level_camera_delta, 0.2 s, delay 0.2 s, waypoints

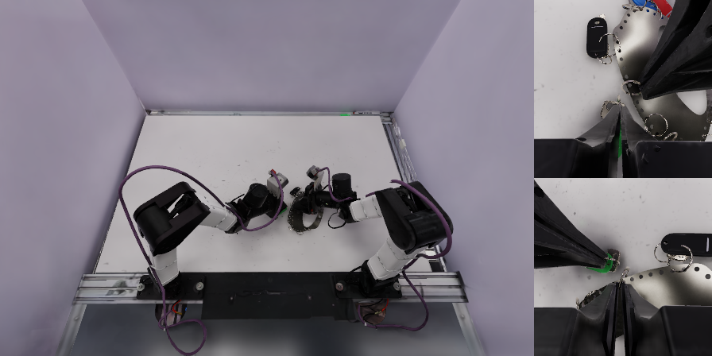R 109 826 384, -85 42 32, 51 49 70, 2. L 65 822 384, 73 46 51, 66 -27 -70, 3. Camera 854, 0 86 52, 100 0 0

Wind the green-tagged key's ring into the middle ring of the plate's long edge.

R500499502501500501498 L501494505502499498497
